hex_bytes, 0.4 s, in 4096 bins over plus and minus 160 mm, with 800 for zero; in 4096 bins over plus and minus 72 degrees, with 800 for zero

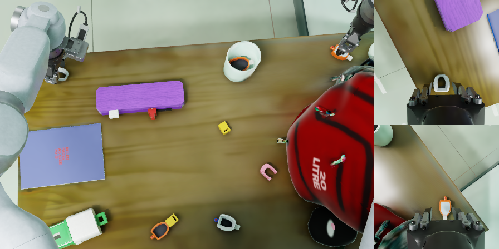R 406 1171 558, -6 100 3, 52 1 85, 47. L -340 1213 496, -13 99 4, -27 0 -96, 49. Camera 1229, 0 96 28, 100 0 0

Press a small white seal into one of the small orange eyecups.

7E481A80F80180580778E80080080080080080073D
